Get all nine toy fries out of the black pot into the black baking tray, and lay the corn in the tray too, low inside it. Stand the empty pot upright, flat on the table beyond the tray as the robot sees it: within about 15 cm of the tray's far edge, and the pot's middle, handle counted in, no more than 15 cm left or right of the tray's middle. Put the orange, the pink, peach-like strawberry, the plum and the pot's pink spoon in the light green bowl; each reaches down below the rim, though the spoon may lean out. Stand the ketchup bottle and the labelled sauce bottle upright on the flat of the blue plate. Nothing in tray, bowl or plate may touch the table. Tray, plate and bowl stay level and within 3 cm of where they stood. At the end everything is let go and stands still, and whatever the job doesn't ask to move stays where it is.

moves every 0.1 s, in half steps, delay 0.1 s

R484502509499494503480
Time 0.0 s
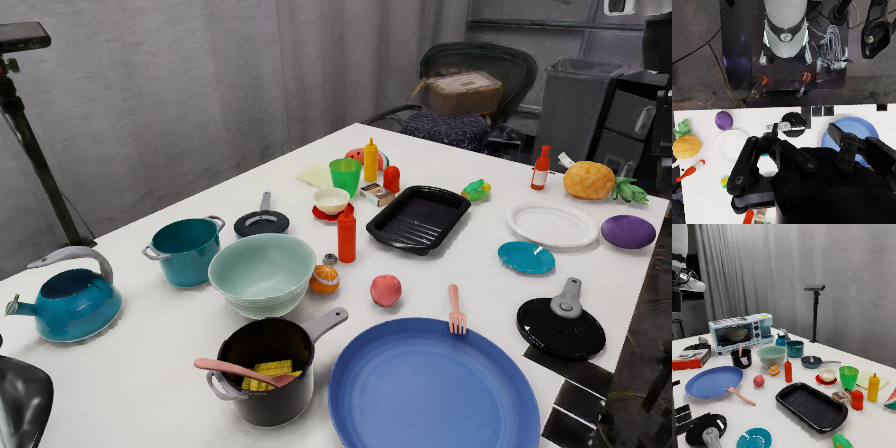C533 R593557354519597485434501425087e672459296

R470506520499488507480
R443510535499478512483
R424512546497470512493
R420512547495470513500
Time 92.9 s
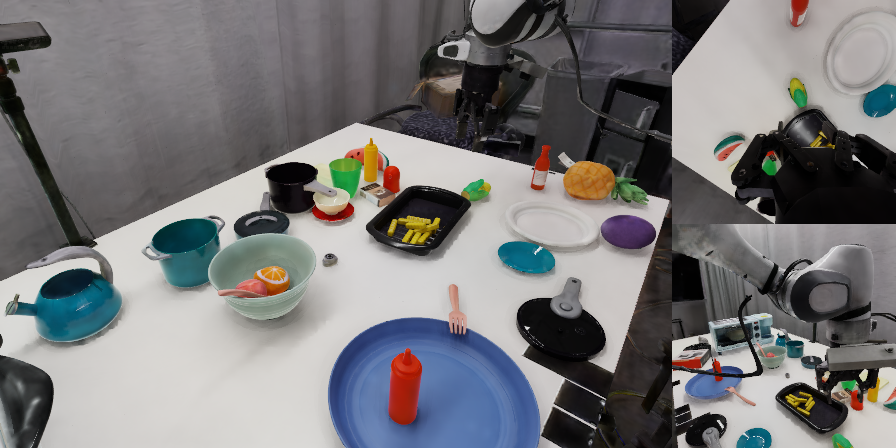C533 R570591465496600501522502402072e631485369

R528506494498482496500
R524508494499484498500
R522510495499486498500
R520510495499486498500
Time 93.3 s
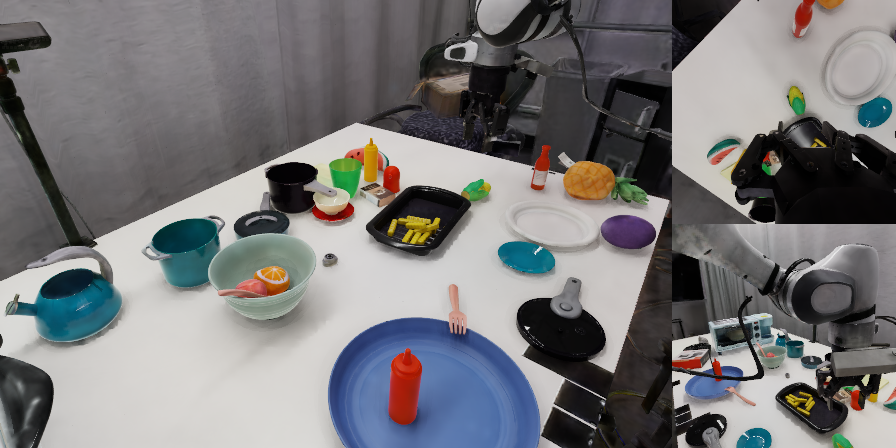C533 R575592465499600500527500404072e632485369

R518510496499486498500
R516512497500488500500
R511508500501490502500
R504504500501490502500
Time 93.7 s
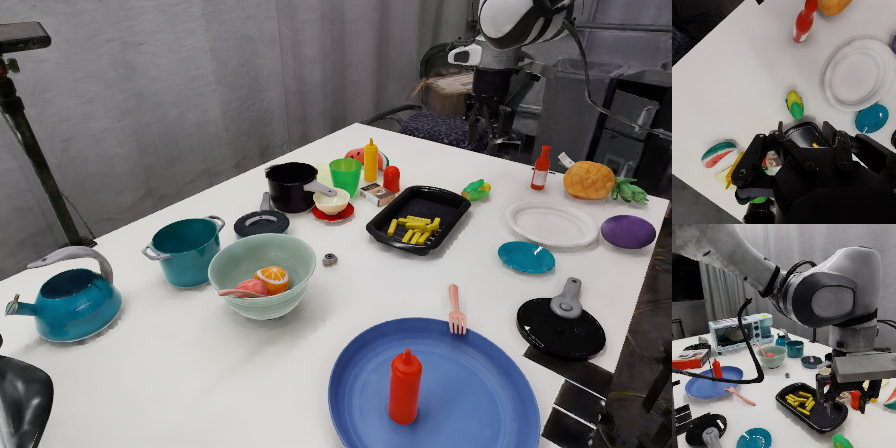C533 R577593465500600499530499405072e633485369

R500502500503492503500
R497500499503492503500
R497500499503492503500
R497500499503492503500
R497500499503492503500
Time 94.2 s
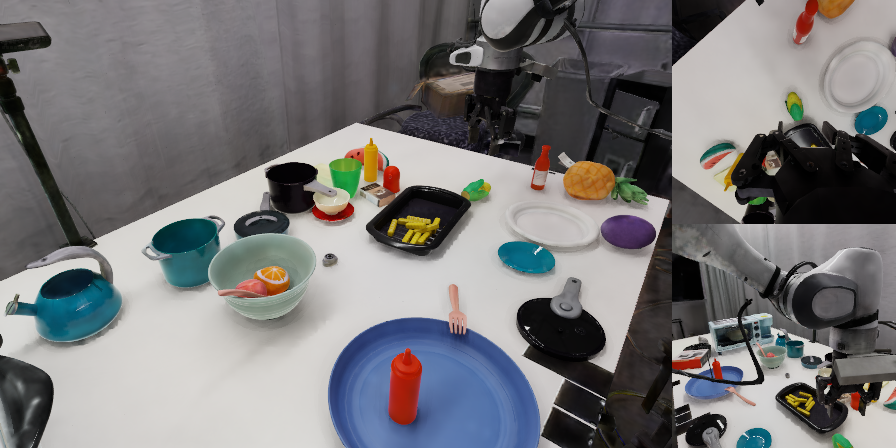C533 R578594465500600499531499405072e633485370

R498500501503494503500
hold
hold
hold
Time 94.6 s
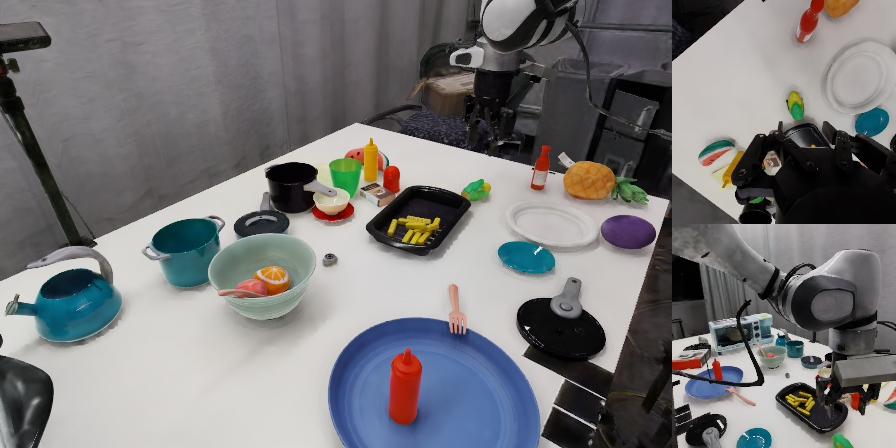C533 R578594466499600500534500406072e634485370

R501496497
R501494497
R501494497
R501496497
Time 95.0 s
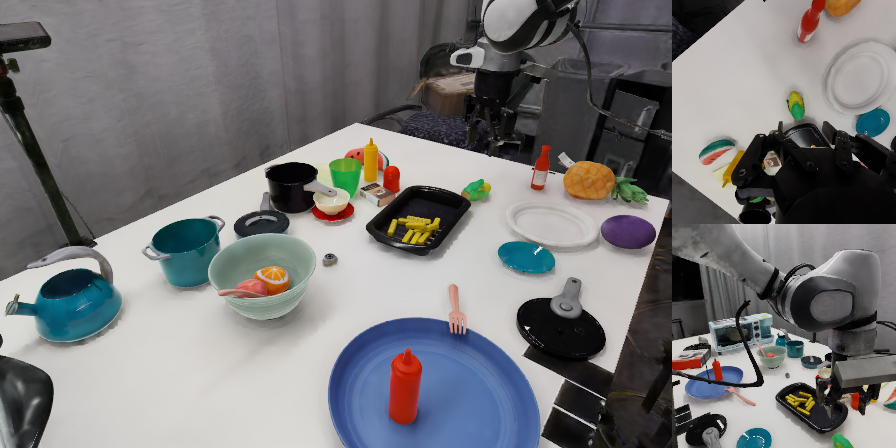C533 R578594466499600500534500406072e634485370

hold
hold
hold
hold
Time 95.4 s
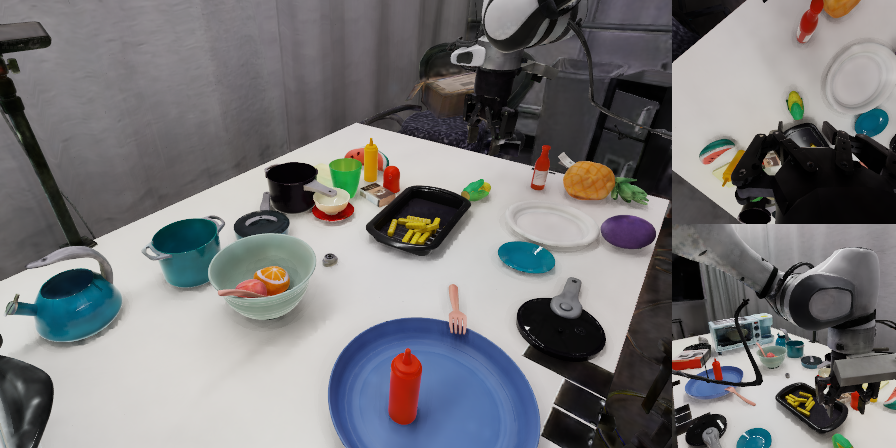C533 R578593465499600500534500406072e634484369

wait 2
R495520513503488501500
R492538526508474503500
R494568525506474504500
R497594517503480501500
R499590512500488500500
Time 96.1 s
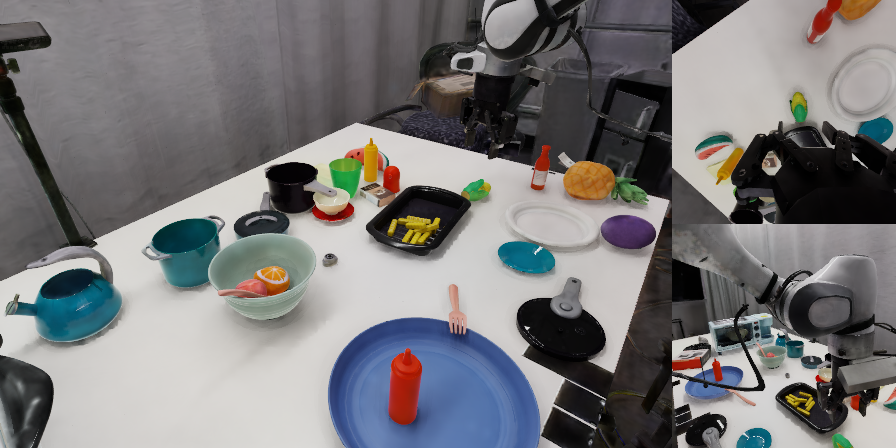C533 R578597467498600503543503410072e634485370

R498588510498492501500
R496578511
R499568512
R499560512
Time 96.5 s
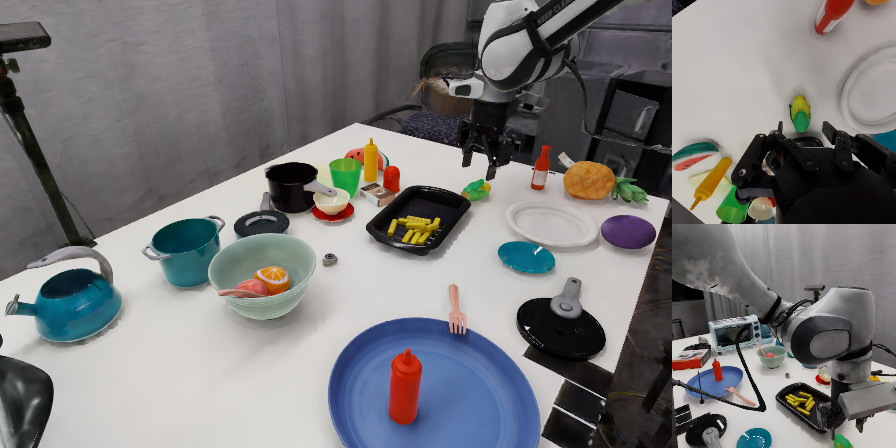C533 R578609466498600502546502411072e633490374

R499552512
R499544512
R499538512
R499534512
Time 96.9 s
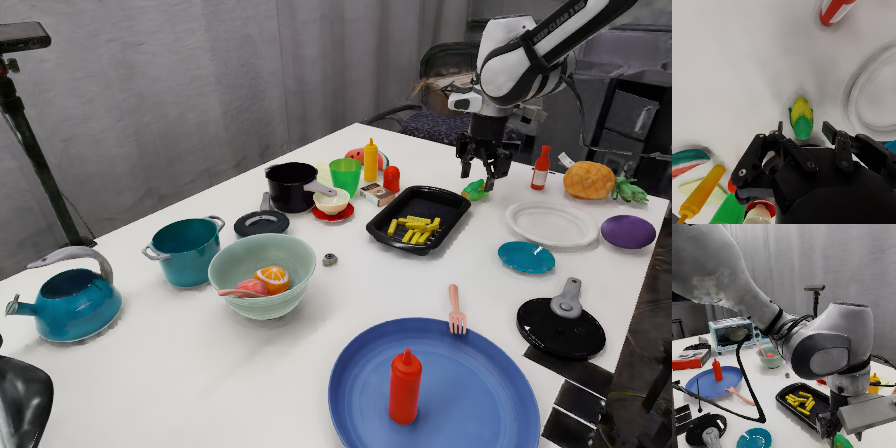C533 R578616466498600501546502411072e633493376

R499532512499498498500
R499528512
R501524508498500496500
R502522505497500497500
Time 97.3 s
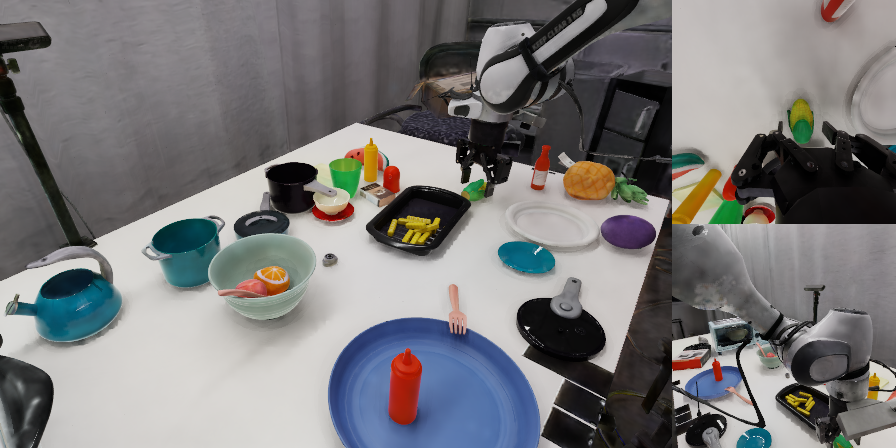C533 R578619465498600501546502411072e633494377

R501518508
R501516508
R500514509
R500512509
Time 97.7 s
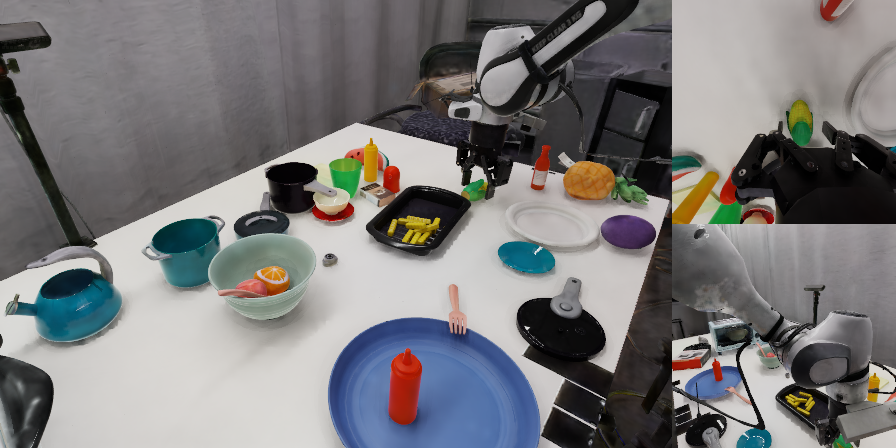C533 R579620465498600500546501411072e633495377

R500512509498500496460
R500512509498500496460
R500510509498500496460
R497508508499498498460
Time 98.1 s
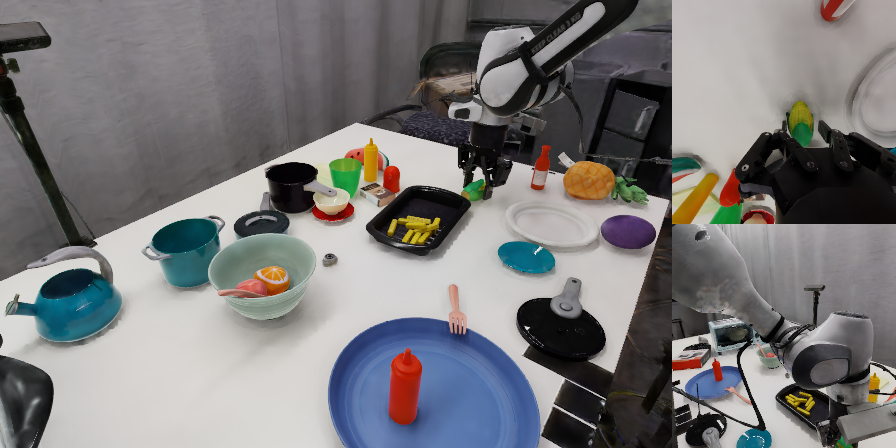C533 R579620465499600500546501411055e632495377

R495504504499498498460
R496504502499498498460
R500504500499500498460
R500504500500500500460
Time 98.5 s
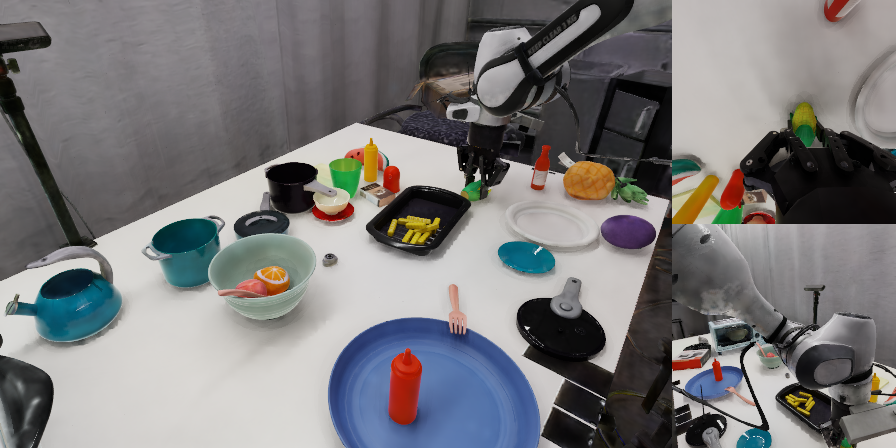C533 R579621466499600500546500411042e632497378

R500504500500500500460
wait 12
R503492503
R507480506
R512450503496502500490
R518422501493502499490
R499404492494518501490
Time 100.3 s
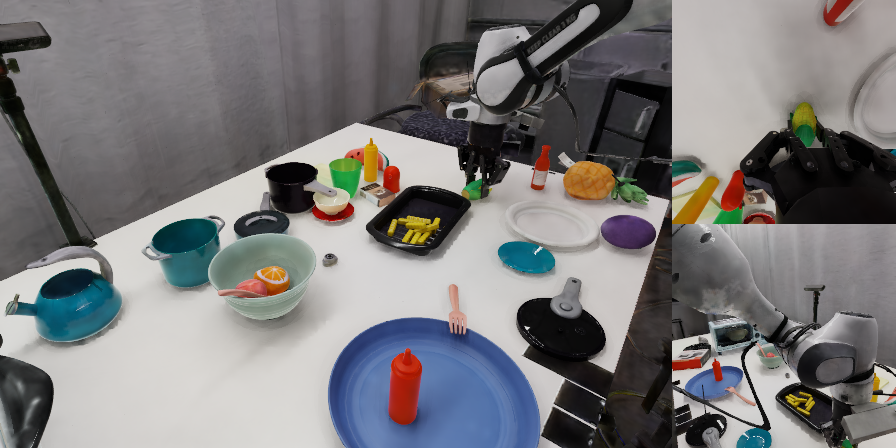C533 R580619467501600499546499411042e632496378

R478394481495534502490
R455404463497548503490
R438420451499552503490
R428436443500554500490
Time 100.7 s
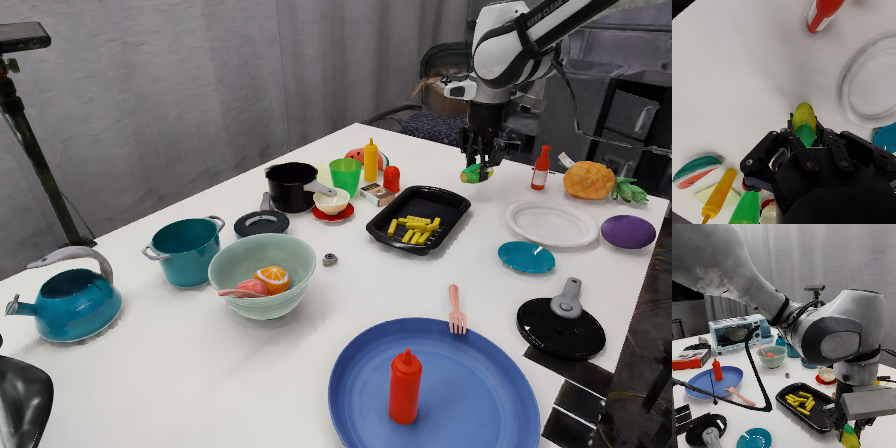C533 R576609467500600498533498406042e631493375

R429446440500556500490
R431460441500558500490
R434470447501558502490
R434482451502558504490
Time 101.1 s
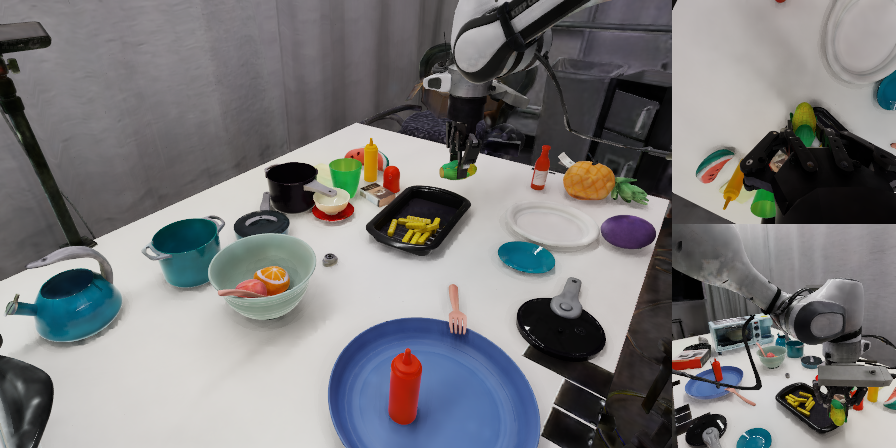C533 R563605460500600499508499400042e625491372

R432490456505558506490
R432502461505558506490
R432514463503558507490
R448534469502556505490
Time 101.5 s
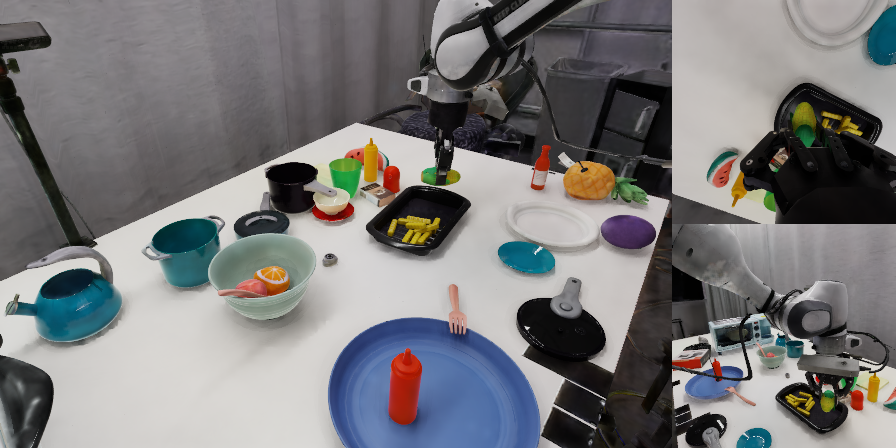C533 R552606454500600500482500402042e620492369

R463546477501550506490
R478540486501540506490
R489534494501528506490
R496526500502518504490
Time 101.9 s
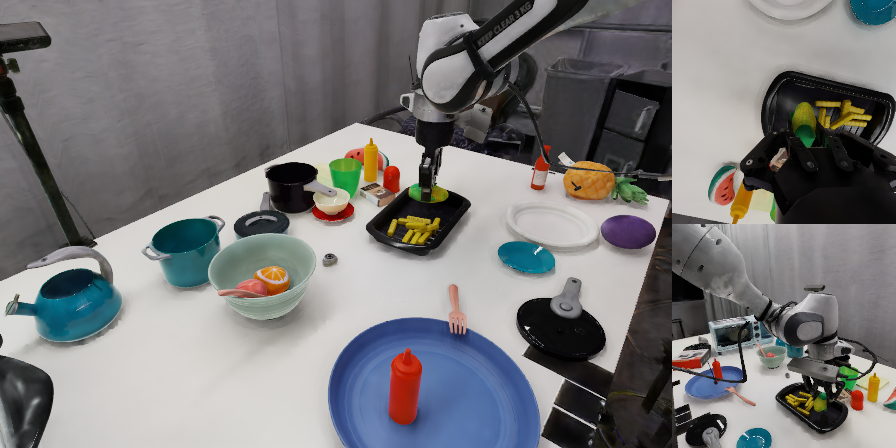C533 R547613450500600501462501408042e615495368

R496518502502512504490
R496512500502510504490
R492504501501508506490
R492502501501508506490
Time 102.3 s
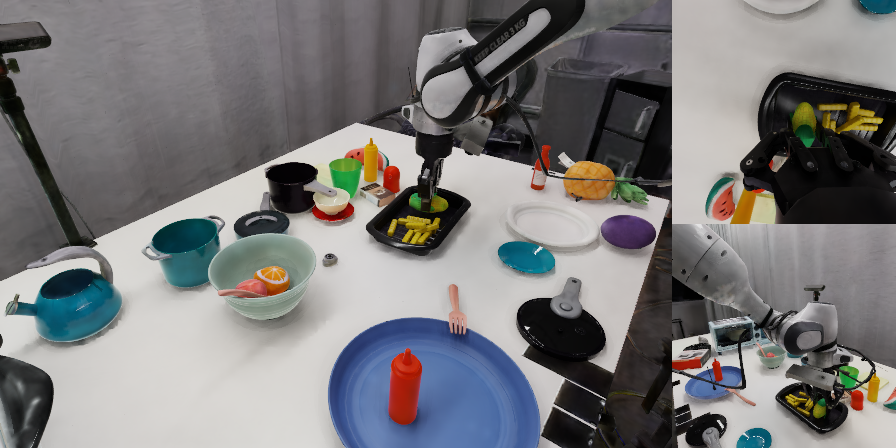C533 R547619450501600501459501409042e614497369

R492502501501506506490
R492504501501506506490
R496502500500506504490
R498502496499506503490
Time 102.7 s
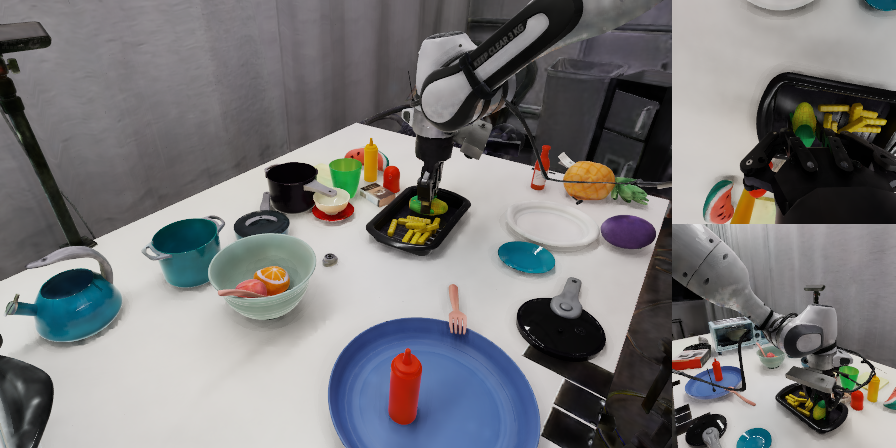C533 R547620450501600501459501409042e614498369

R498502496499506503490
R498502496499506503490
R498502496499506503514
R498502496499506503513
R498502496499506503513
R498500496499504503508
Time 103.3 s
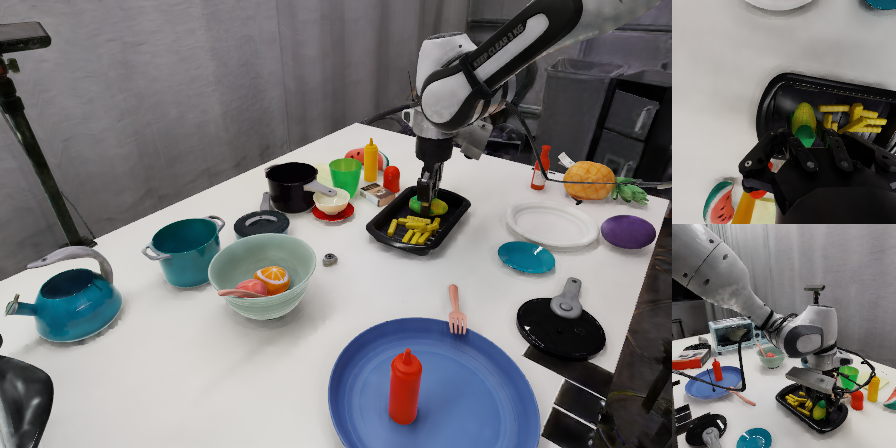C533 R548621449500600500458500409051e614498369

R497494499
R498488501
R498488501
R500488500
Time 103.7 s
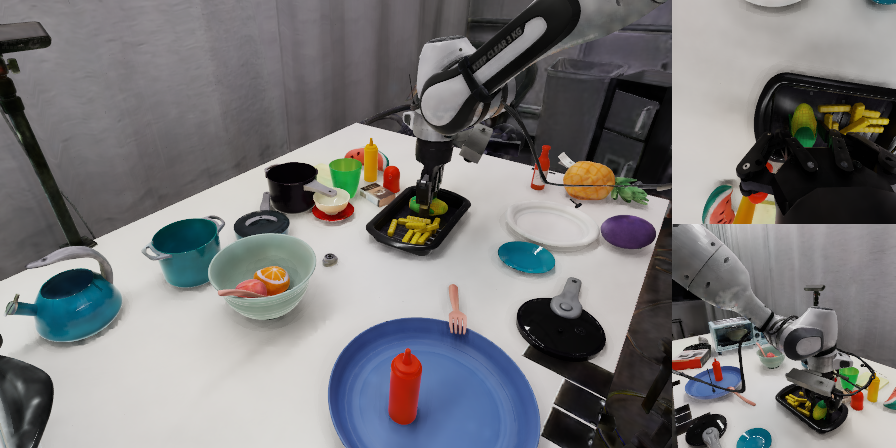C533 R547622449499600500456500410055e614499370

R502490499
R501490497
R503494497
R503496497
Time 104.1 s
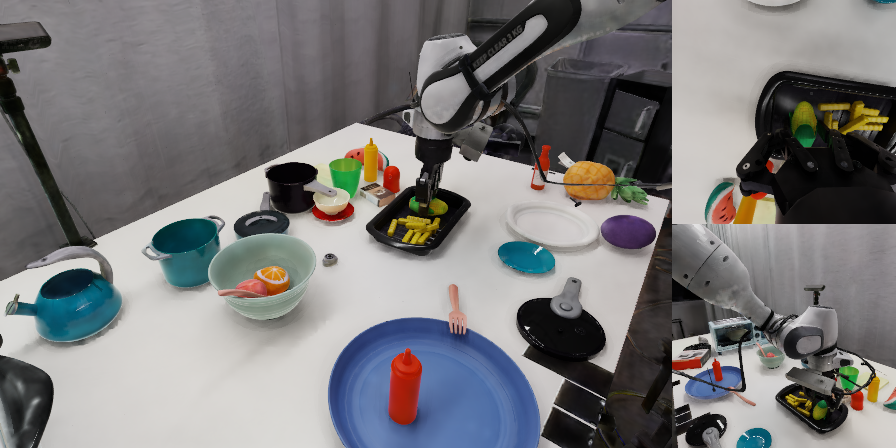C533 R547621450499600501456500410055e614498369

R504500494
R504500494
R504502494
R504500494
R503500497
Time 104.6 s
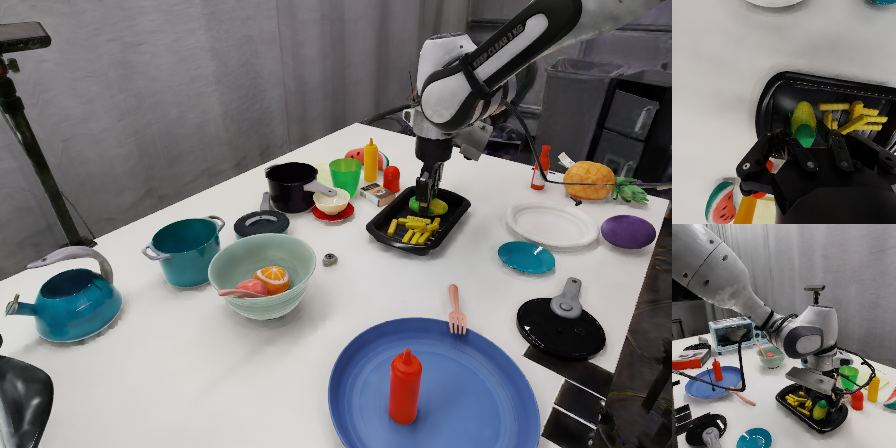C533 R547620449499600500456500410055e614498369

hold
hold
hold
R502484499
R502468499
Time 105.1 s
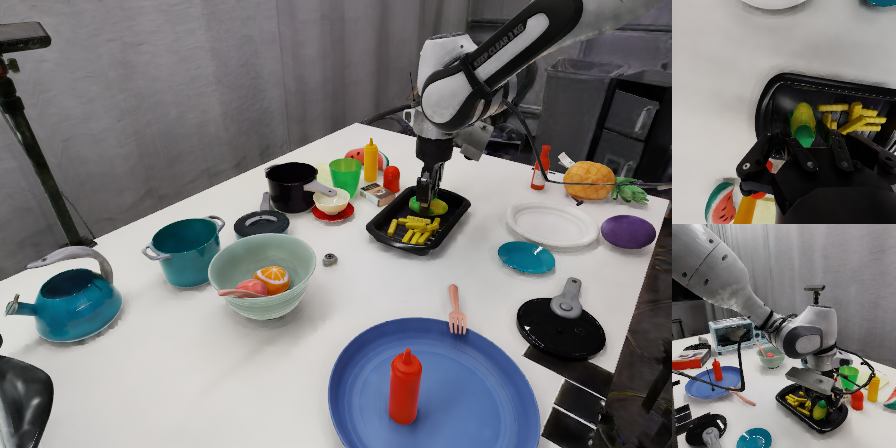C533 R547620449499600500456500410055e614497369

R517432494497500497500
R533404490494500496500
R561390509496500502500
R585388532501500508500
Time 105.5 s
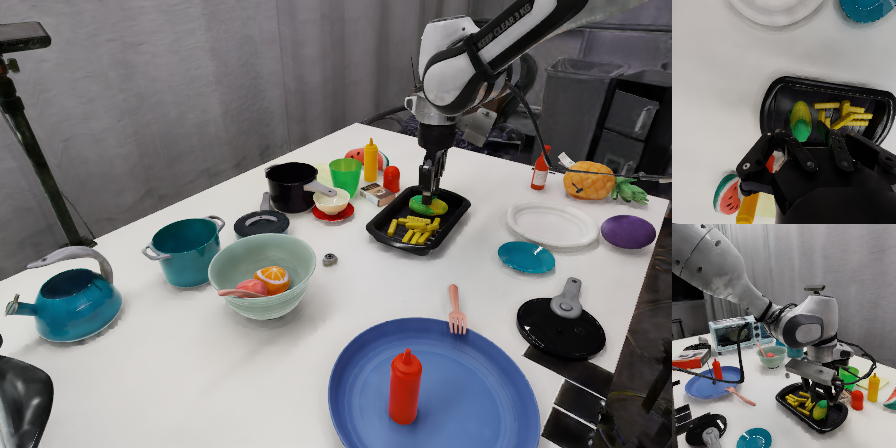C533 R549611449500600499456500410055e616493367

R596412542505498511500
R596436542507496510500
R586454540507496510500
R554472528506496508500
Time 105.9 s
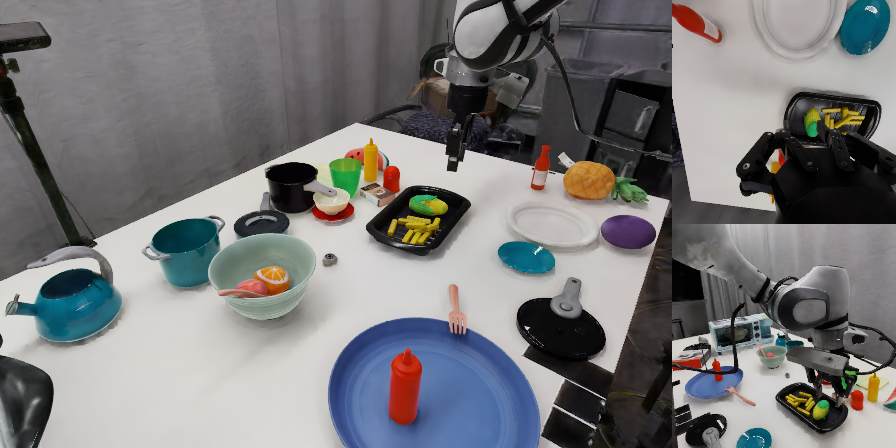C533 R563597456497600501454500411055e625484364

R552480527506494508500
R557480529506494508500
R569478535506494508500
R558482531506496508500
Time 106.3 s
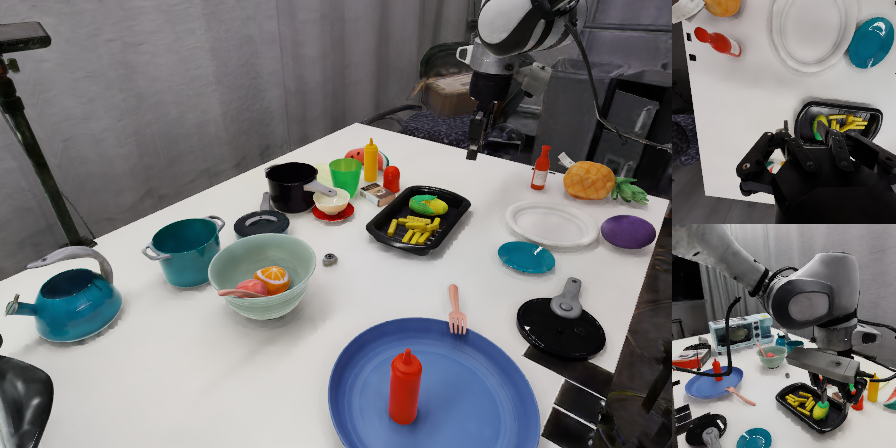C533 R572593460494600503455500411055e630480363

R561482534506496508513
R564482535506496508513
R572482538506494508511
R558486531505494506500
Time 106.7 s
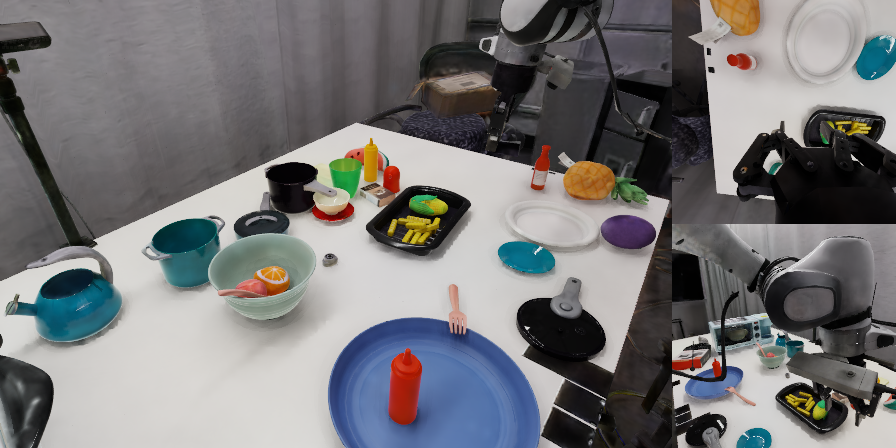C533 R583590464491600503455499411067e635477363

R561486534507496506500
R564484535507496506500
R572482538505494506500
R559486533505494506500
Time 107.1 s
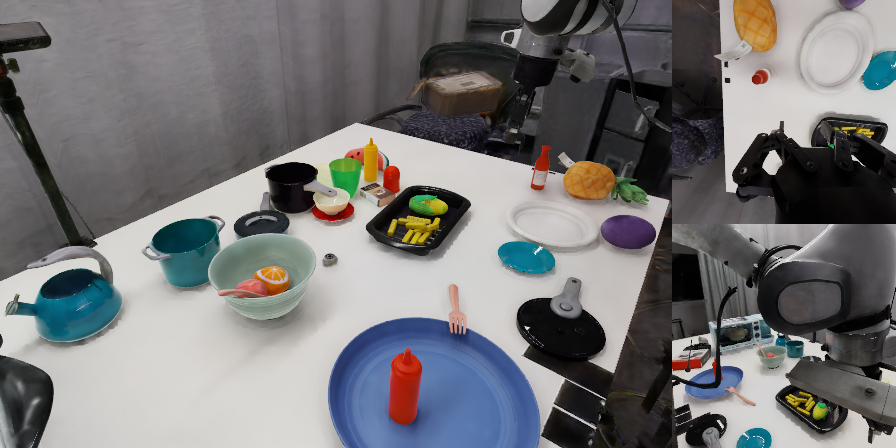C533 R594588467490599504455499411068e639476363

R567486531502496505500
R569486526502496505500
R573486524500494504500
R561488518500494504500
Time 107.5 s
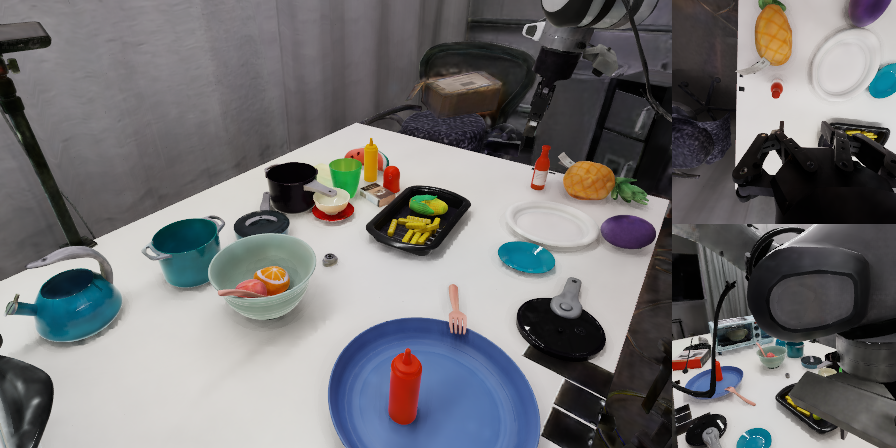C533 R605586471487599505455499411068e643475363

R551494521502494504500
R538500525504496505500
R529504526504496505500
R526506528506496504500
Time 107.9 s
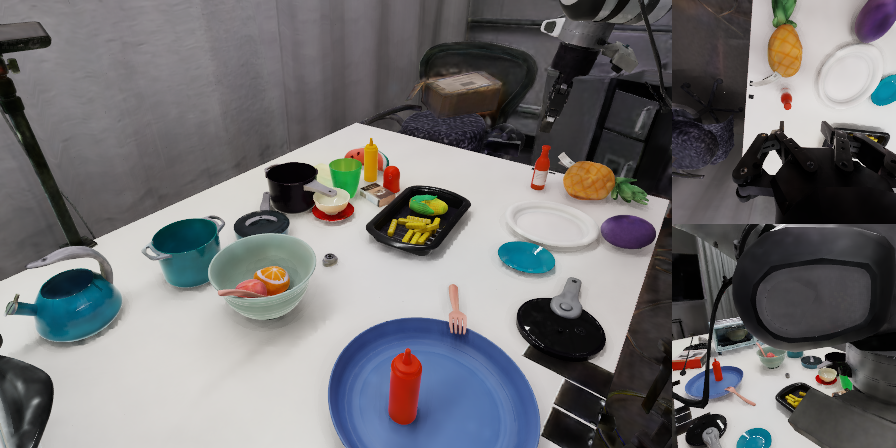C533 R613585473485599505456498410068e646475363

R522508529505496502500
R519508531507496501500
R515510533508496503500
R513512534508496503500
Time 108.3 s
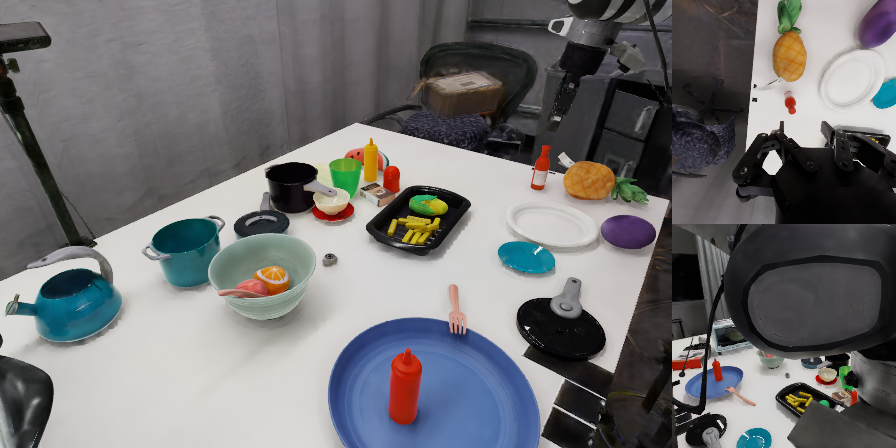C533 R616585474485599506456498410068e647475363

R510512533508496503500
R507514525505496502500
R503516521
R500514520
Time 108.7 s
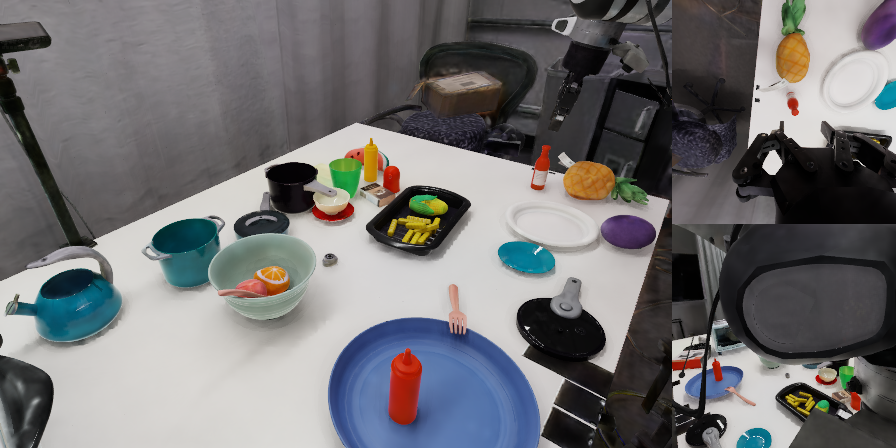C533 R618585475484599506456499410068e648475363

R500512520
R499512522
R499510522
R500510524
R500510524
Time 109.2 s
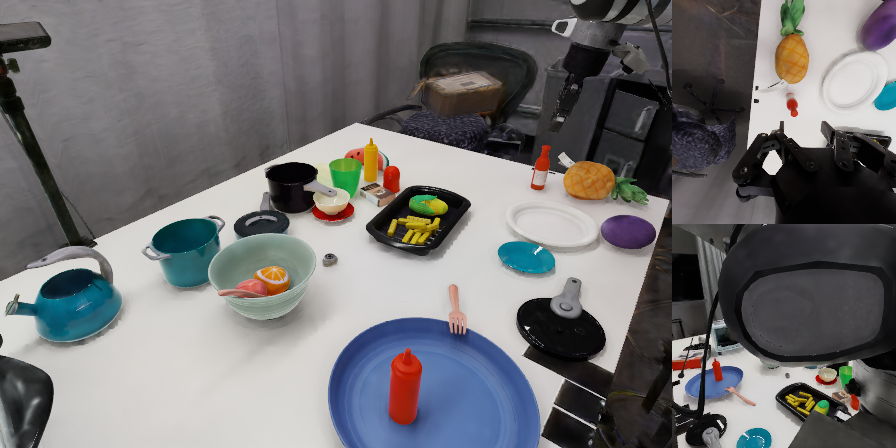C533 R618585475484599506456499410068e648475363

R500510520
R501508517
R500504513
R498498510
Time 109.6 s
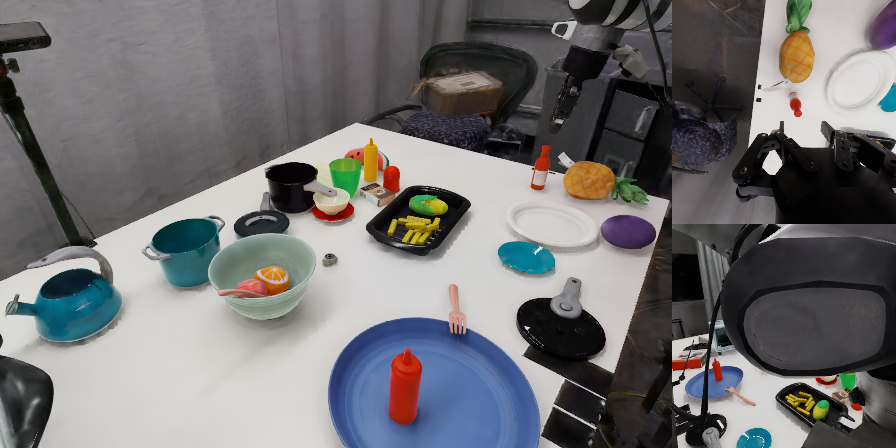C533 R618587477484598508457500410068e648476364

R496496506
R495496502
hold
hold
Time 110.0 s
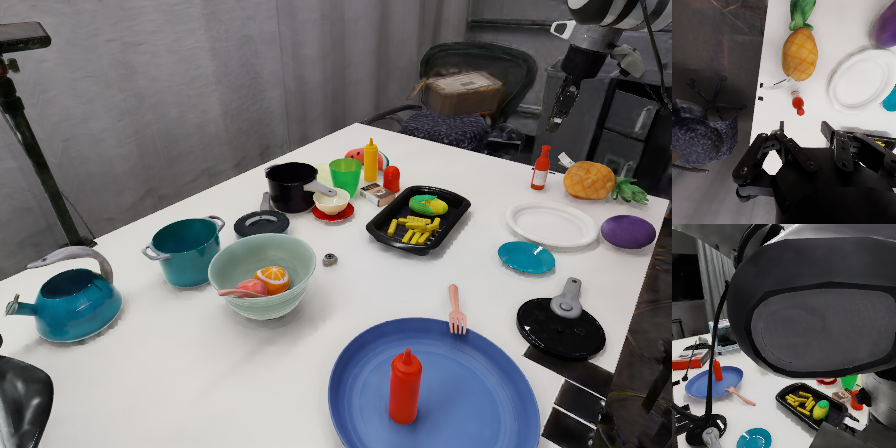C533 R618586478484598509458501409068e648476365

hold
R503500497
R503500497
hold
hold
R500500496
R500500496
R500500496
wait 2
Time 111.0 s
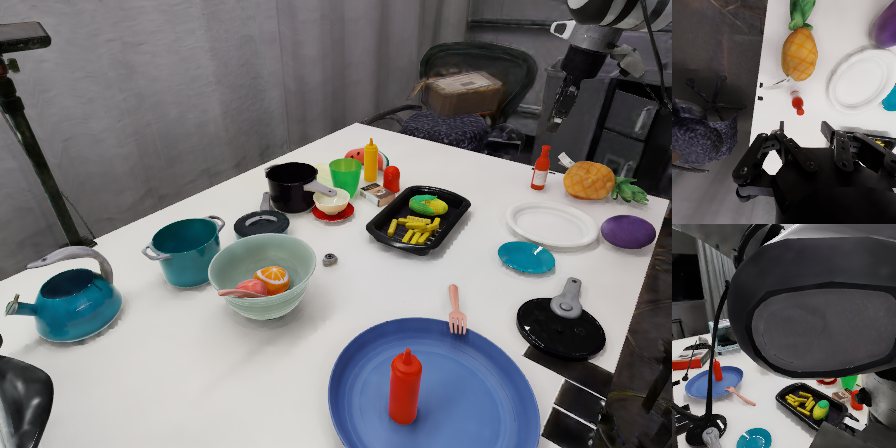C533 R618587478483598508458501409068e648476365

hold
R500530500
R498558501
R497580503
R497592508
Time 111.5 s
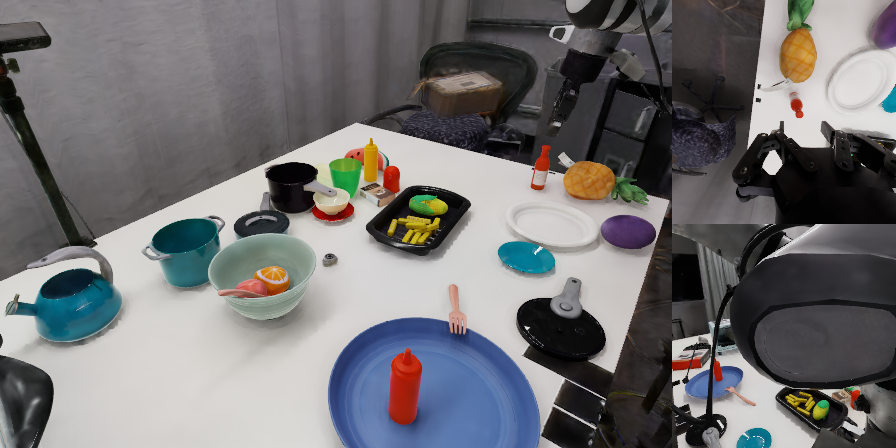C533 R618590477484598507458499409068e648478366

R498588510
R498576510
R500552509
R498540510
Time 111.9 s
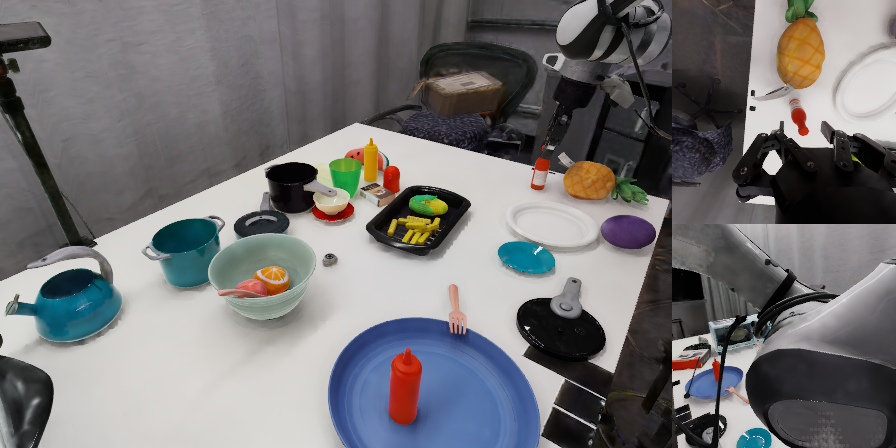C533 R618603477484599506457498410068e647482371

R498532510
R498528510
R500526509
R500524509
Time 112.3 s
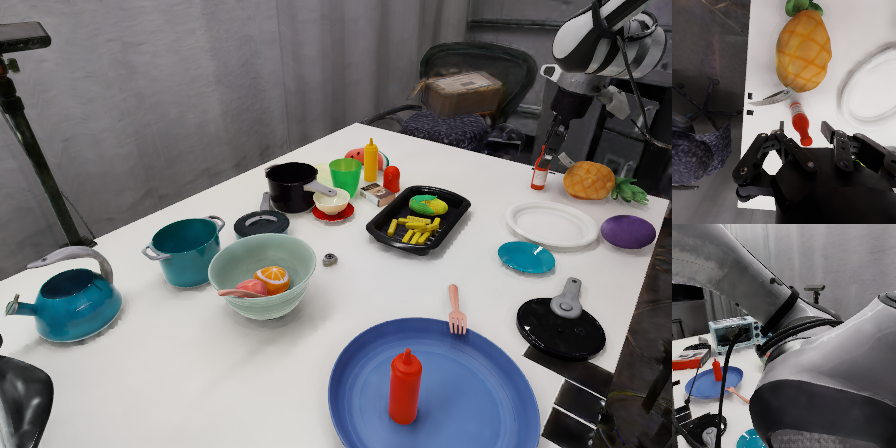C533 R618608477484599506457498410068e647485373

R500518509
R499518507
R499518507
R499520507
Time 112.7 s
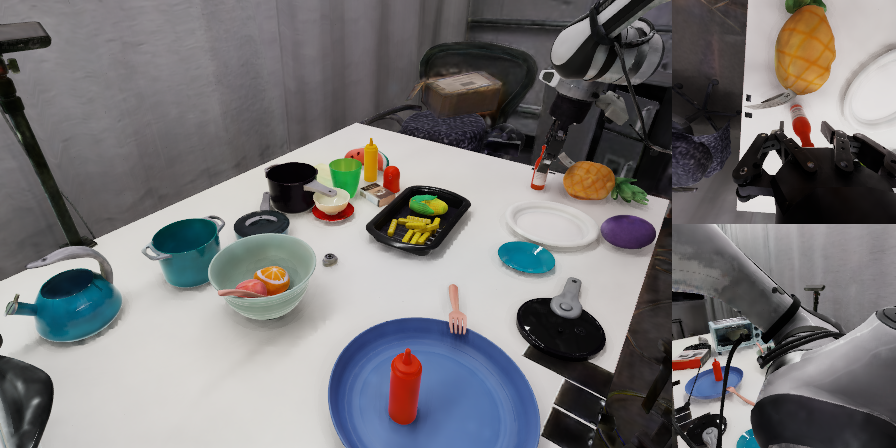C533 R618611477484599506457498410068e647486374

R499516507
R499512507
R499506507
R499504507
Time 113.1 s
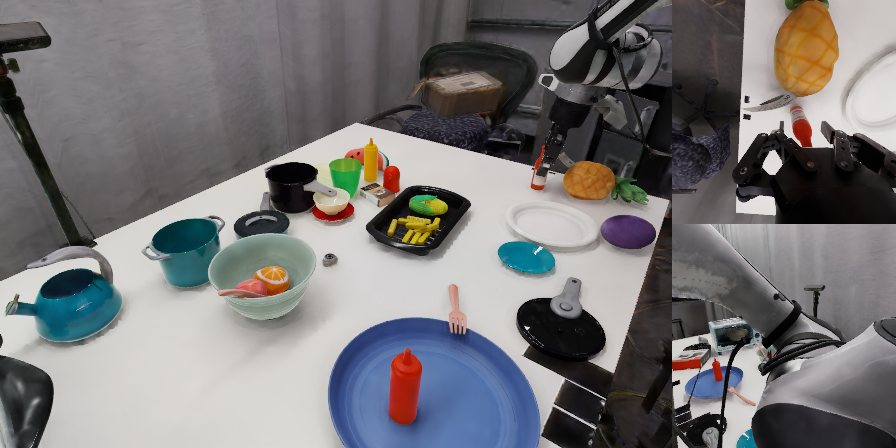C533 R618612477484598506457498410068e646487375

R500502504
hold
R501502497500500500460
R501500497498500501460
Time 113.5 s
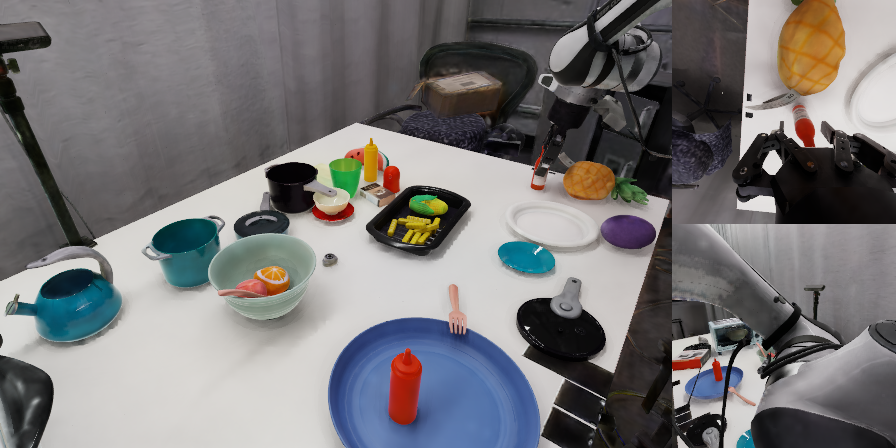C533 R618613478483598508457500410066e646487375

R499500498498500501460
R500500500500500500460
R500500500499500498460
R500500500499500498464
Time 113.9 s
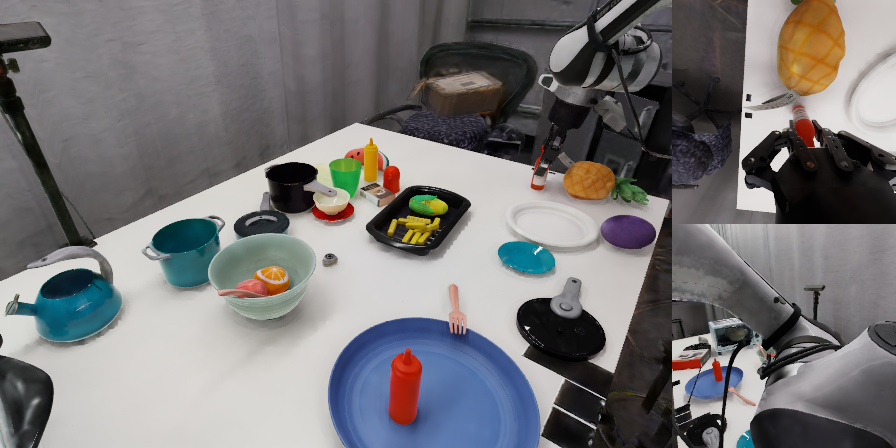C533 R618613478483598508457500410033e646487375

R502500499499500498470
R502500499499500498470
R502500499499500498470
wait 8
R502486499
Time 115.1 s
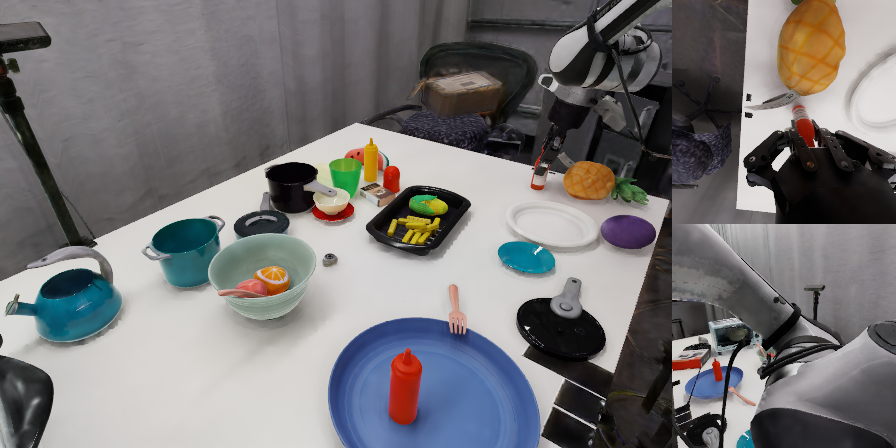C533 R618613478483598508458500409029e646487375

R502474499
R496444482496498500490
R493416466490496498490
R472402438492488497490
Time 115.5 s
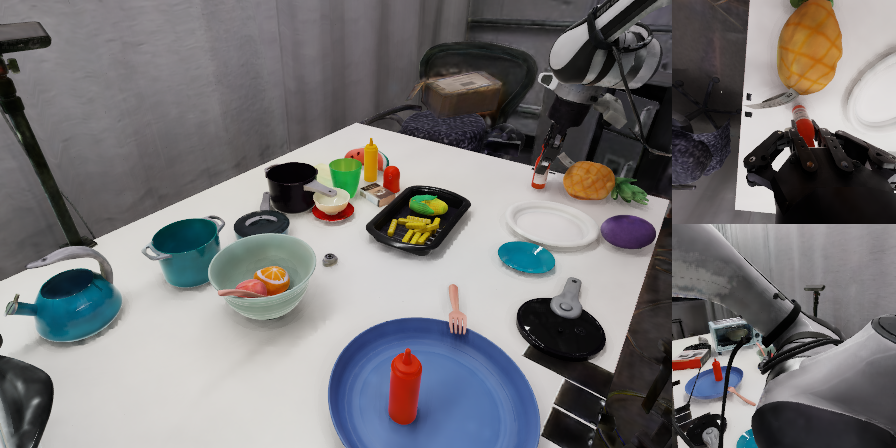C533 R617611477484599506459499409029e646486374

R453398416497482497490
R440416406504480498490
R437436399506478499490
R445454408506480499490
